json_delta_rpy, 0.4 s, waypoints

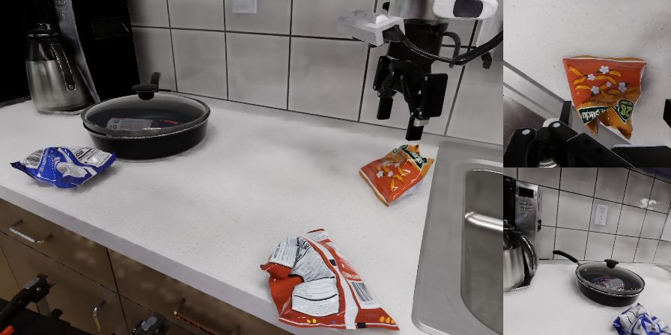R 566 -363 111, 0 1 -100, 87 50 0, 87. Camera -10 -328 323, 82 31 -47, 35 -94 -1

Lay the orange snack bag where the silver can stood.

{"arm": {"position": {"x": 17.0, "y": -31.0, "z": -35.0}, "rotation": {"roll": -0.2, "pitch": 0.2, "yaw": -1.1}}}
